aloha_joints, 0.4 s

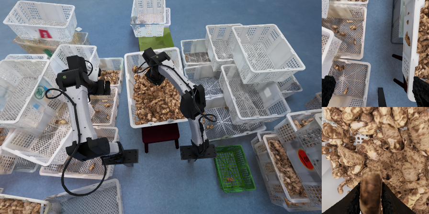R joints 31 117 118 -74 0 68, 390 7 494, 25 15 -95, -57 -78 -28, 25. L joints 12 77 98 -85 6 11, 271 274 607, 44 0 -90, -1 -100 -1, 94. Camera -170 -18 1214, 47 -1 -88, -6 -100 -2
[0.212, 1.348, 1.712, -1.485, 0.096, 0.194, 1.00, 0.537, 2.043, 2.063, -1.284, -0.002, 1.181, 0.26]

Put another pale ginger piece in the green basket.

[0.212, 1.348, 1.712, -1.485, 0.096, 0.194, 1.00, 0.534, 2.006, 2.053, -1.325, 0.003, 1.177, 0.00]
